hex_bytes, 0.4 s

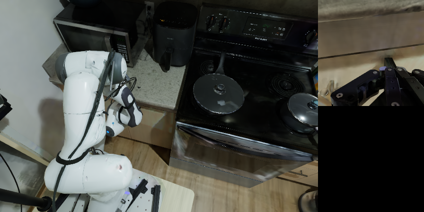R -135 1028 659, 35 55 76, 91 0 -42, 0. Camera 892, 0 83 55, 100 0 0

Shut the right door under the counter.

82E88F55B7387E58A6D30
